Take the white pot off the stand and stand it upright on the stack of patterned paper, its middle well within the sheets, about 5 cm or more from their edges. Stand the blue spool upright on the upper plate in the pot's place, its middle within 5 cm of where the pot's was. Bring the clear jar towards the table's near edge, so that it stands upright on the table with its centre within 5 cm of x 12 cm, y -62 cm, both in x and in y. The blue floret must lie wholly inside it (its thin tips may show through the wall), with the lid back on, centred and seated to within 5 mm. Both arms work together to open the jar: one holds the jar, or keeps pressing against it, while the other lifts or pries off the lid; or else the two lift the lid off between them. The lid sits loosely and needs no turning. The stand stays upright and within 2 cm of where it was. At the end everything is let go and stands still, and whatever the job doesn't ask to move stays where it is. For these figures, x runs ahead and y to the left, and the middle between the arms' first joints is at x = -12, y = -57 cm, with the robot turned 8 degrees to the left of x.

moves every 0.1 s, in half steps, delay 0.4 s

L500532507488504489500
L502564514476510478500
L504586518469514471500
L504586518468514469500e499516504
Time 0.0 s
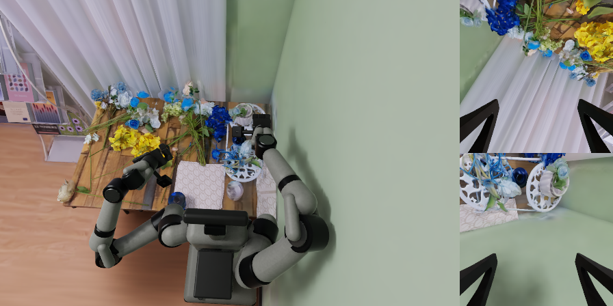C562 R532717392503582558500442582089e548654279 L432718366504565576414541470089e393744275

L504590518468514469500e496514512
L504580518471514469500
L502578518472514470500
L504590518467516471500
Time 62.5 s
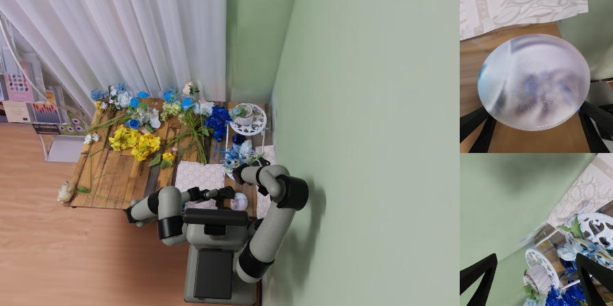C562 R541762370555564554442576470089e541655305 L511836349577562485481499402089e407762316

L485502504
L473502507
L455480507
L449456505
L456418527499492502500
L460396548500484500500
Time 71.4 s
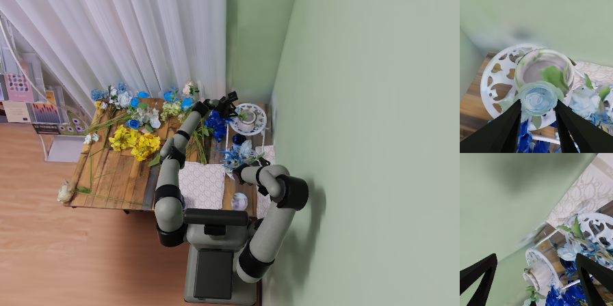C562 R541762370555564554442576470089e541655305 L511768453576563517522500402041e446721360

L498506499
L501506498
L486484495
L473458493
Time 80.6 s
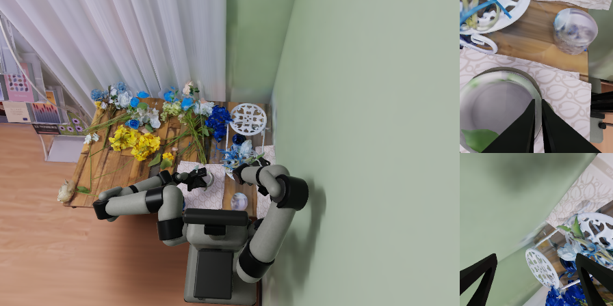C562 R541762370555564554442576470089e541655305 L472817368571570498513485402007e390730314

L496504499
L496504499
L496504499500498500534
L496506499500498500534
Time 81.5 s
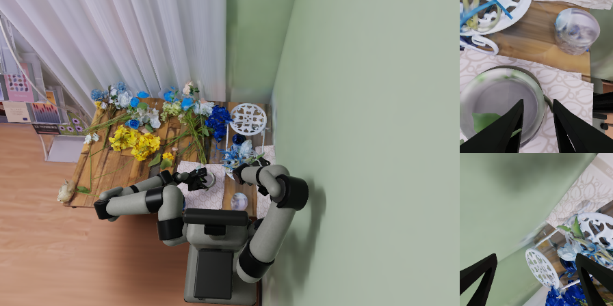C562 R541762370555564554442576470089e541655305 L473817368571570498512486402039e390730314

L491474496500502500500
L479448495501504498500
L457432494506520492500
L446432493509534487500
L412466498508534489500
L390496502507530490500
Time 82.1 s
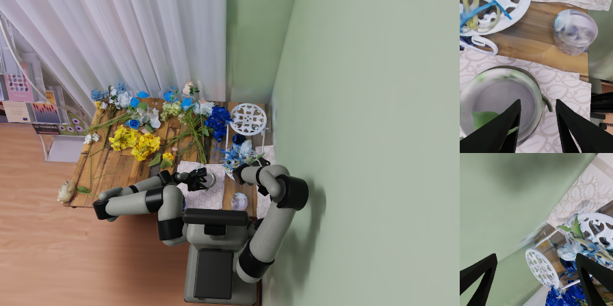C562 R541762370555564554442576470089e541655305 L471813367572570498512485402039e389727313

L377516503506528492500
L382522496503528490500
L385524496504526488500
L390522492504526488500
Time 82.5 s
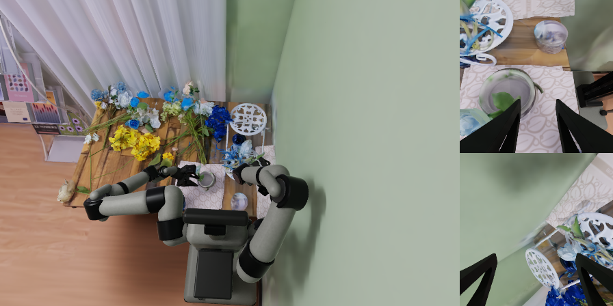C562 R541762370555564554442576470089e541655305 L456803368577563485487493401039e387720311

L405524461501518491500
L418526436500510493500
L435522423498506496500
L445520429
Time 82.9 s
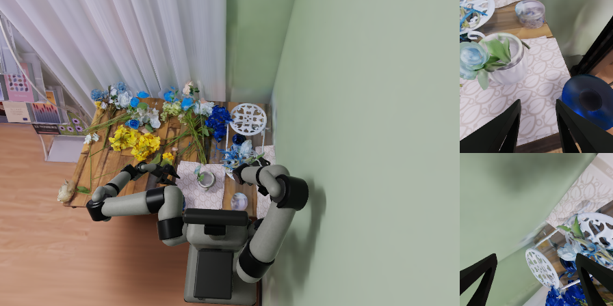C562 R541762370555564554442576470089e541655305 L430807367576558472467498406039e387725311

L474506461
L492502487
L501502496
L501500496
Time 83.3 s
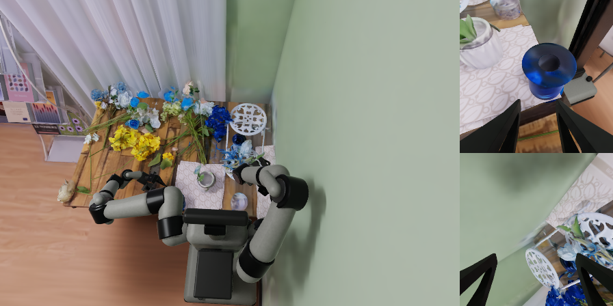C562 R541762370555564554442576470089e541655305 L417811355577556469462500407039e387729310

L501500496
L501502496
L501502496
hold
hold
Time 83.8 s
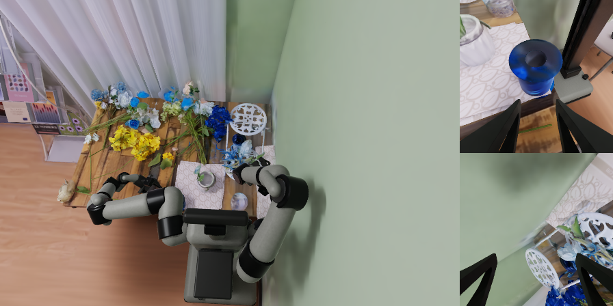C562 R541762370555564554442576470089e541655305 L415811354577556469462499407039e387728309

hold
hold
L510524497500500500540
L518546496500500500540
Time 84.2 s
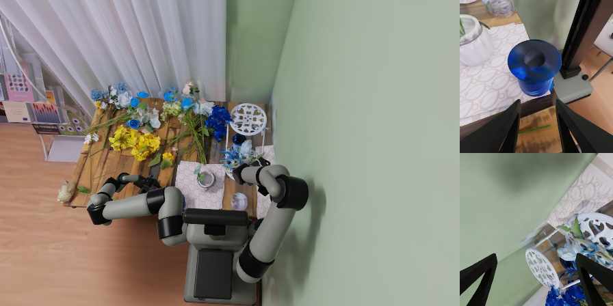C562 R541762370555564554442576470089e541655305 L415811354577556468462499407039e387729309

L527562493500500500535
L531562498502500501516
L535550496502500501507
L539540491
L537526487
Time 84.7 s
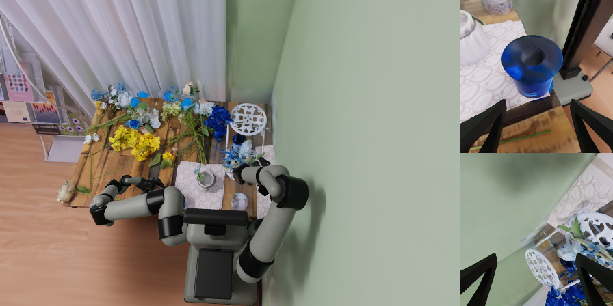C562 R541762370555564554442576470089e541655305 L419819351577555467462499408081e388733309

L534514490
L528510488
L521508488
L510504493
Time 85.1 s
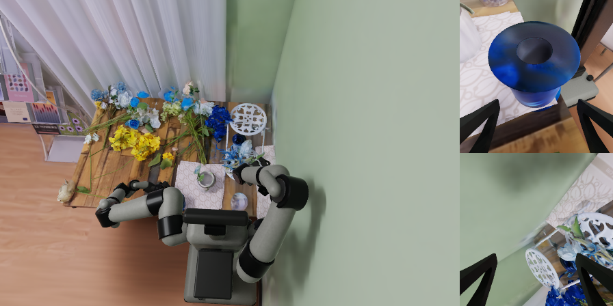C562 R541762370555564554442576470089e541655305 L427827350577555469462500407087e389739309

L501502496
L496504499
L496504499
L497504500
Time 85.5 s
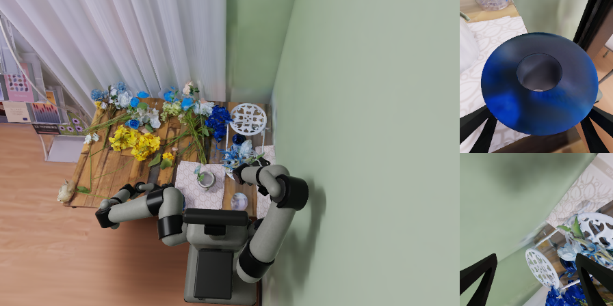C562 R541762370555564554442576470089e541655305 L432828348577555468462500407087e389739308

L497502500
hold
hold
hold
hold
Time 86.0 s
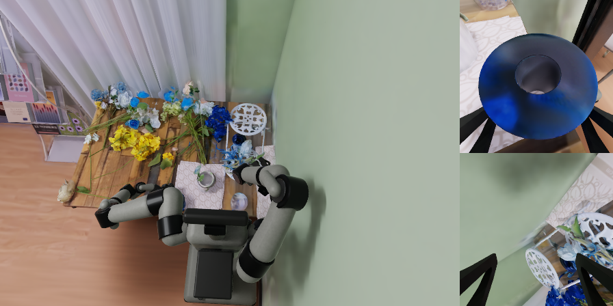C562 R541762370555564554442576470089e541655305 L431828348577556468462499407087e389738308

L499500502500500500468
L500500500500500500468
L500500500500500500481
L500500500500500500485
L500500500500500500485
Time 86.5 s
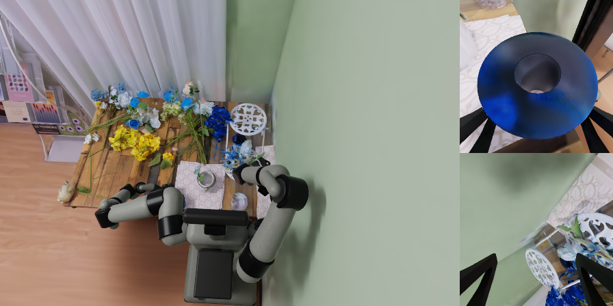C562 R541762370555564554442576470089e541655305 L431828348577556468462499407075e389738308

L500500500500500500485
L499482504
L498466506
L497452515
L493448527
L494466518
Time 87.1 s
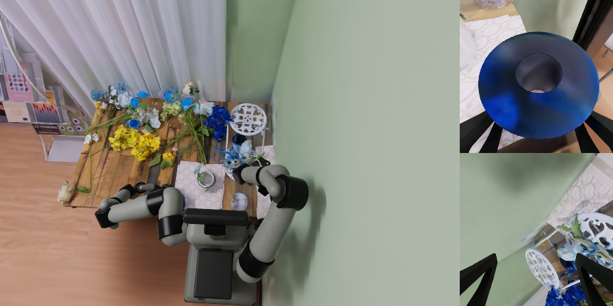C562 R541762370555564554442576470089e541655305 L431828348576556468462499408071e388737308

L497486508
hold
L504498498
L503498500
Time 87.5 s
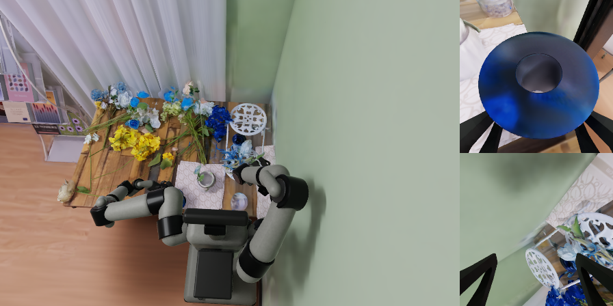C562 R541762370555564554442576470089e541655305 L430820351577557469463500407071e387732309

L503498500
hold
hold
hold
L498480530500494500490
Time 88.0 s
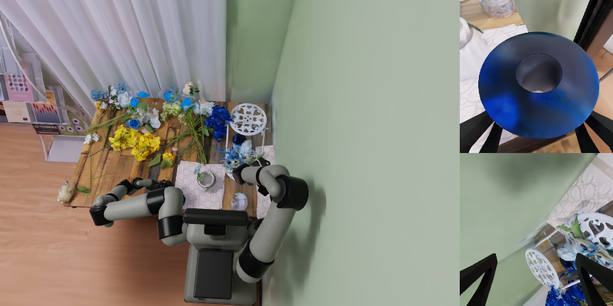C562 R541762370555564554442576470089e541655305 L430820351577556469463500407071e387731309

L496462561500490500490
L491442597503486502490
L492430617504484501490
L492422627504482501490
L494424624504482501490
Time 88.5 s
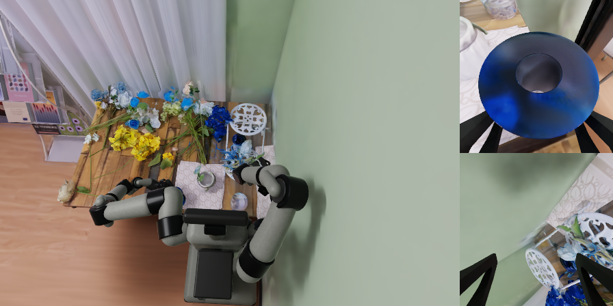C562 R541762370555564554442576470089e541655305 L430816357578555471467497406071e387730310

L511422619504478501490
L525420616506474499490
L544416610506470499490
L559414609506466499490
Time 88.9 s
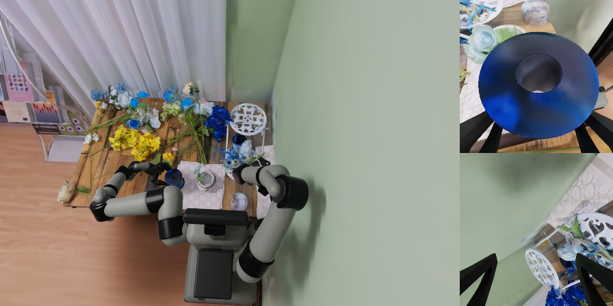C562 R541762370555564554442576470089e541655305 L428804377580556480478497403071e388728314

L576418597506464499490
L586422586506462499490
L595430576503462500490
L596432579504460501490
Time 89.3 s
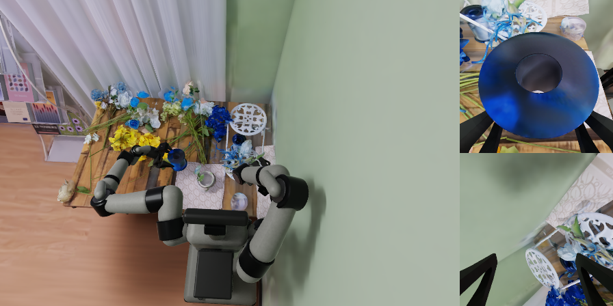C562 R541762370555564554442576470089e541655305 L437787401582557501503498400071e389724318

L602440581504462501490
L609450578506464499490
L618464575504464498490
L622472573504466498490
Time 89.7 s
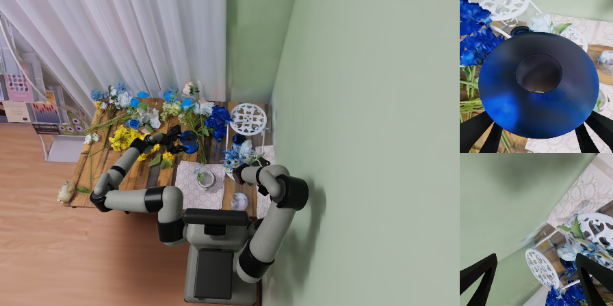C562 R541762370555564554442576470089e541655305 L452777415579557522529498404071e392722322

L626484571504468498490e580568577
L623494572504468498490e598570576
L625502570504468498490
L620506569503468500490
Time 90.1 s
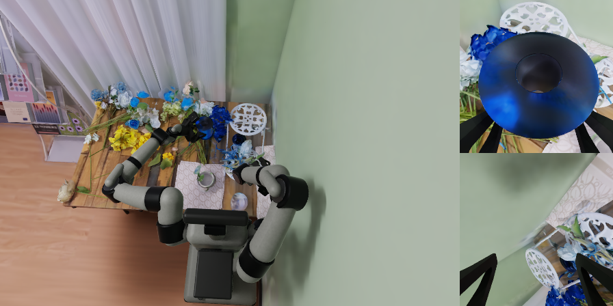C562 R541762370555564554442576470089e541655305 L474771430570557543553499415071e401728333

L624504567503470500490
L627498567506470499490
L608508556506478499490
L585518546504484498490
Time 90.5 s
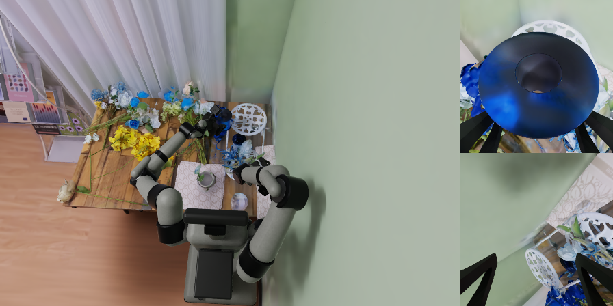C562 R541762370555564554442576470089e541655305 L497775444557558558572498431071e421740347

L541524542506488499490e577506509
L521530532504494501490e553508501
L511516515
L506506505
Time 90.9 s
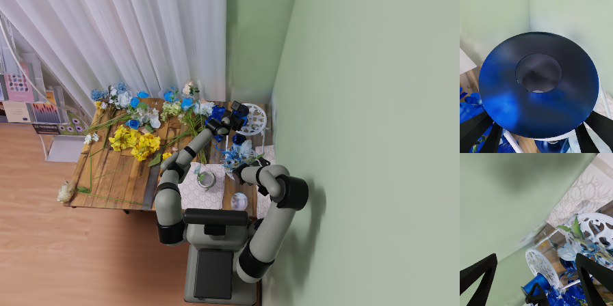C562 R541762370555564554442576470089e541655305 L518781454547558566582498443071e445744355

L502494504
L499492504
L496492505
L496494505
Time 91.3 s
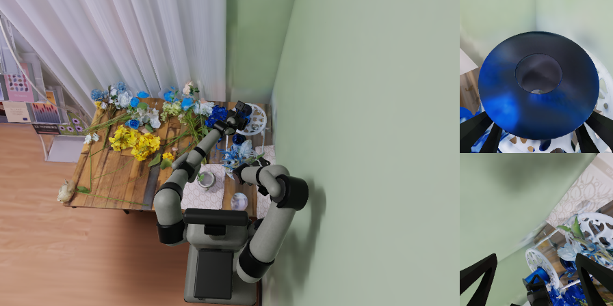C562 R541762370555564554442576470089e541655305 L520785458544558568584500445071e453744356

L496494505
L498496503
L499496502
hold
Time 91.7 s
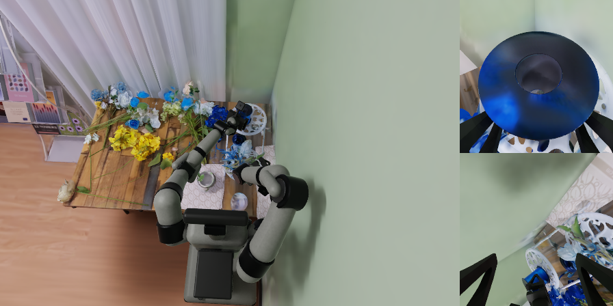C562 R541762370555564554442576470089e541655305 L520785458544558569584500445071e453744356

hold
hold
hold
L499504502
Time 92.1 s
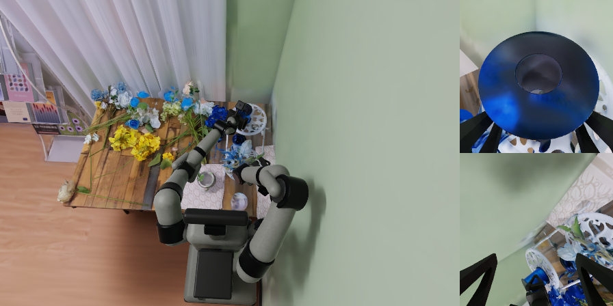C562 R541762370555564554442576470089e541655305 L520784458545557569584501445071e453744356

L500508500
L499514502
L500516500
L502514497
L502512497
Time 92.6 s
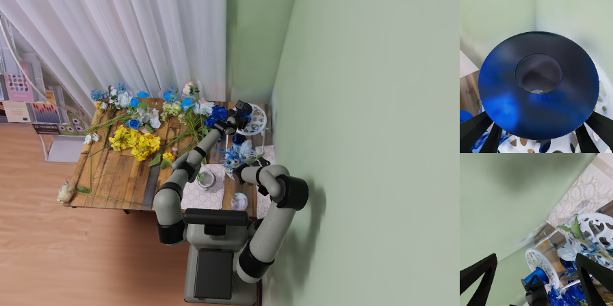C562 R541762370555564554442576470089e541655305 L520784459545556569584501445071e453744356

L504516495
L505518496e506514495
L500500500500500500490
L500500500
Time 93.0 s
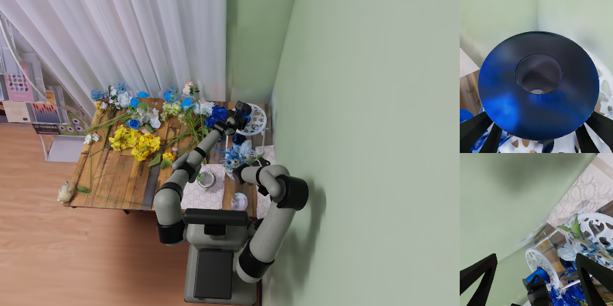C562 R541762370555564554442576470089e541655305 L519786459544556570584501446071e454745355

hold
L498504499
L500504497
L498504499
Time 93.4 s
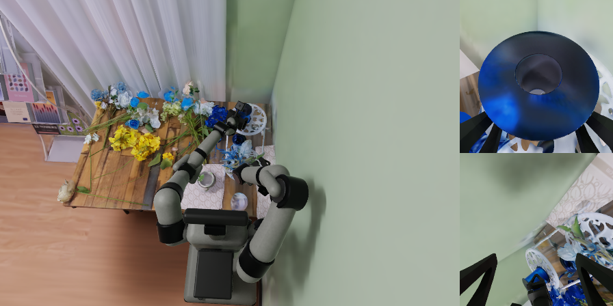C562 R541762370555564554442576470089e541655305 L520786460545555570584501446071e455746355

L498504499499500502518
L500502500500500500518
L500502500500500500515
hold
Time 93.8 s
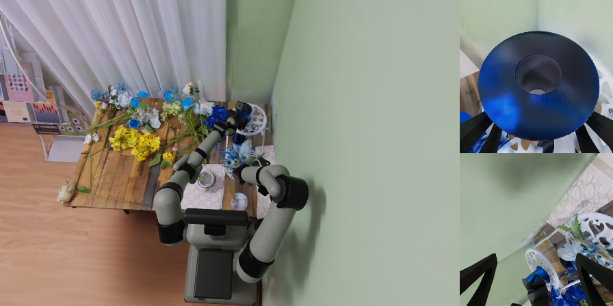C562 R541762370555564554442576470089e541655305 L520786460544555570584501446071e455746355

hold
hold
hold
L488496479
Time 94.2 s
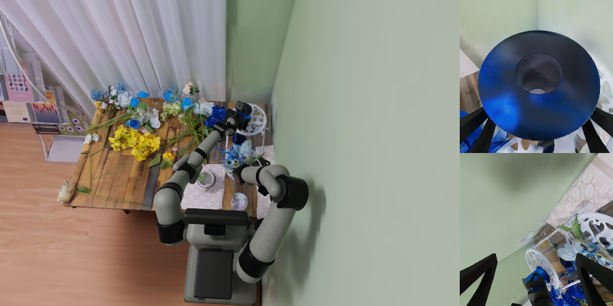C562 R541762370555564554442576470089e541655305 L520786460544555570584501446087e453747355

L475492460
L459488444
L449492434
L444468430e439550458
L448446428e453550459
L456444441
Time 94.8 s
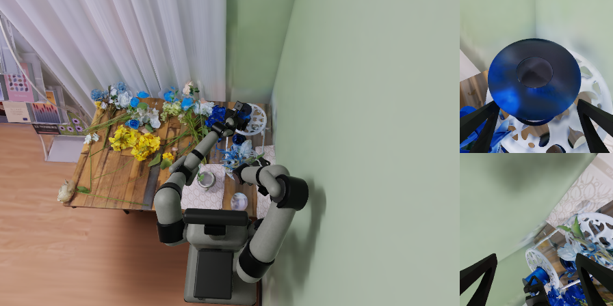C562 R541762370555564554442576470089e541655305 L517781454546554571584501445087e447751352

L465458450
L478486472e497522483
L490504490e505518489
L501508496
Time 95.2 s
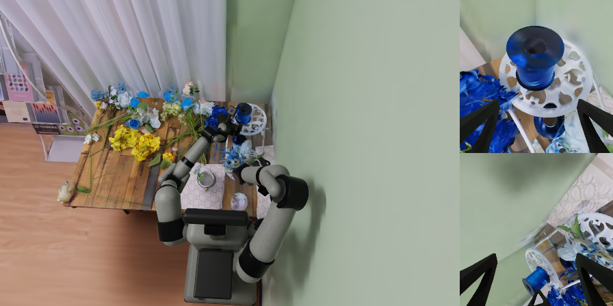C562 R541762370555564554442576470089e541655305 L508770440546554570583501445087e437759346

L504504495
L504504495
L504504495
L502504497
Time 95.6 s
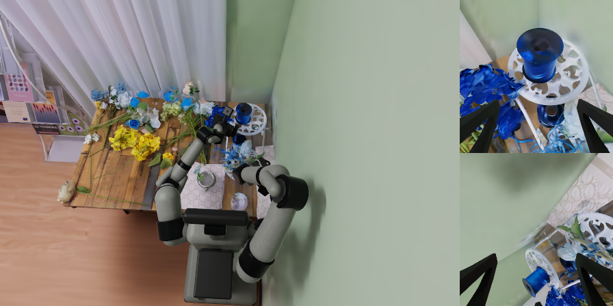C562 R541762370555564554442576470089e541655305 L505768437544555571584502446087e435761343

hold
hold
hold
hold
hold
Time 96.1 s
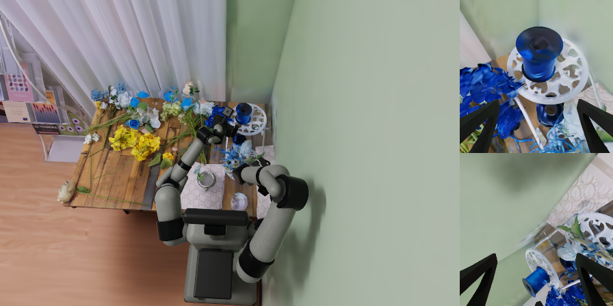C562 R541762370555564554442576470089e541655305 L505768437544555571584501446087e435761343

hold
hold
hold
hold
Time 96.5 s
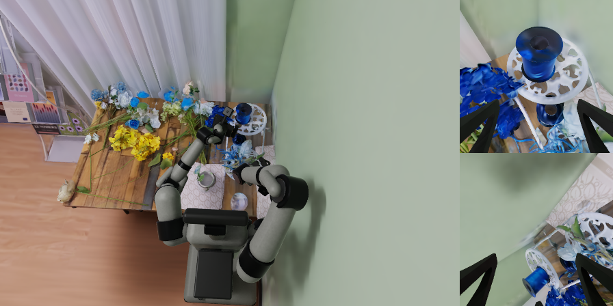C562 R541762370555564554442576470089e541655305 L505768437544555571584501446087e435761343

hold
hold
hold
hold
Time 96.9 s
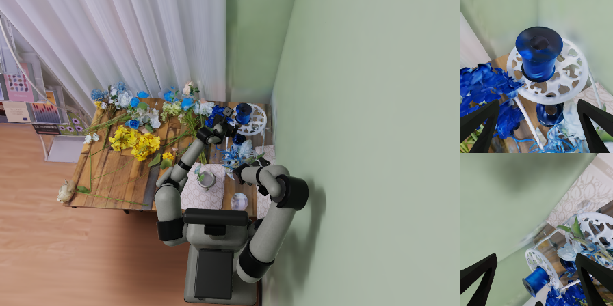C562 R541762370555564554442576470089e541655305 L505768437544555571584501446087e435761343

done
